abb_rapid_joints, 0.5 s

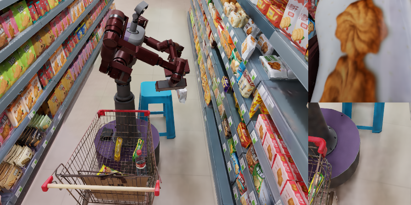R joints 84 58 -81 -105 14 -67 67, 351 -344 79, -17 72 -67, 97 26 3, 92. L joints 4 102 -18 -101 -46 77 -22, 422 -196 21, 26 -67 -70, -96 -22 -15, 40. Base. Head -8 34. Camera 424 -1717 921, -9 82 -56, 99 11 0
T_ROB_R: MoveAbsJ [84.2,58.1,-81.4,-105.4,14.4,-67.1,66.6], vmax, fine, tool0;
T_ROB_R: g_MoveTo 92.0;
T_ROB_L: MoveAbsJ [3.6,101.6,-17.8,-101.1,-46.3,76.7,-22.4], vmax, fine, tool0;
T_ROB_L: g_MoveTo 39.8;
Set_base [0.0,0.0,0.0];
Set_head [-7.9,34.1];

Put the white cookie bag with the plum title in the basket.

T_ROB_R: MoveAbsJ [75.4,67.9,-72.9,-101.9,19.6,-53.4,67.5], vmax, fine, tool0;
T_ROB_R: g_MoveTo 91.3;
T_ROB_L: MoveAbsJ [1.7,101.0,-15.5,-101.3,-47.2,74.4,-24.2], vmax, fine, tool0;
T_ROB_L: g_MoveTo 33.2;
Set_head [-7.9,34.0];
